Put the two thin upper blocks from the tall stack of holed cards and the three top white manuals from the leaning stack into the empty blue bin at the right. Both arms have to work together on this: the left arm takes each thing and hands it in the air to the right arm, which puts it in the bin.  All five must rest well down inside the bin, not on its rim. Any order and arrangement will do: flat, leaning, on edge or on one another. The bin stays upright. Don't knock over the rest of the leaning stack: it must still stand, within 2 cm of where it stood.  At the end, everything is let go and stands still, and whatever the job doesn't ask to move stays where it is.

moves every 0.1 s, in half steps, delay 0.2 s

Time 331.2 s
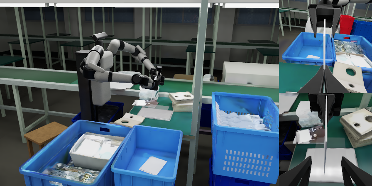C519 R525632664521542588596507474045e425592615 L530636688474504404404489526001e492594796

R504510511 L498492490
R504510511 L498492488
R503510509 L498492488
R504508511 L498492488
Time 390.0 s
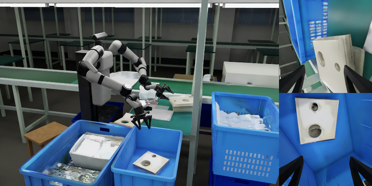C519 R509673580530593479577463448070e417588615 L562665695584551481450586511060e499616775

R488504507 L491502488499502496500
R488508509 L493502492
R490510508 L494504496
R490512508 L496506500
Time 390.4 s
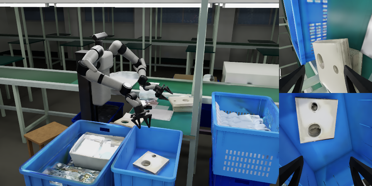C519 R508671580530593479577463448070e416587615 L561665693584550480452587511060e499617775

R490512508 L496504500
R490512508 L496504500
R490512508 L496504501
R493510505 L497504499
R494506502
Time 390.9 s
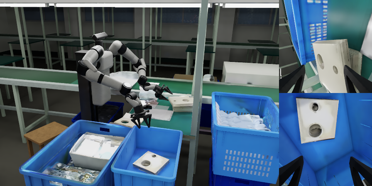C519 R508671580530593480577464447070e416586615 L561665693584550480452587511060e499618775

R497504503
hold
hold
hold
